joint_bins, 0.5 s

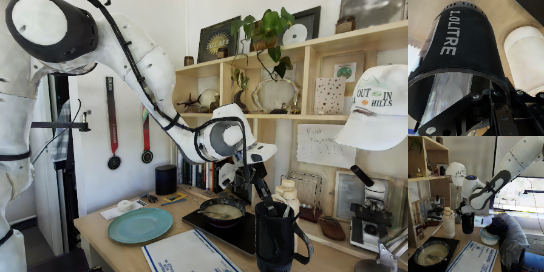R joints -22 14 0 -121 -28 156 46, 616 -260 202, 30 -31 -91, 72 70 0, 9. Camera 88 -553 497, 65 75 -12, 76 -66 0

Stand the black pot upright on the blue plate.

148 91 138 79 123 141 130 0
